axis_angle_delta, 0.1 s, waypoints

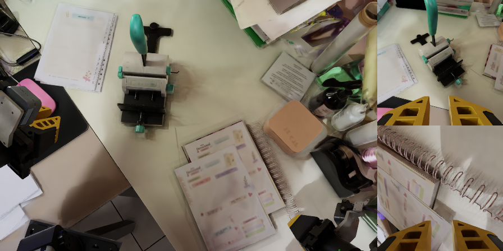R 162 -227 52, 29 52 -81, -46 -66 -59, 15. L 234 250 253, 73 -37 -58, -45 -89 1, 13. Camera 156 4 758, 23 5 -97, 23 -97 0

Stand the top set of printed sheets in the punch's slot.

right position: -1.6 1.3 0.0; rotation: 0.63 -0.56 0.53 11.7; gripper: 1.5
left position: 0.0 -0.1 0.1; rotation: -0.18 0.84 0.52 0.1; gripper: 1.3
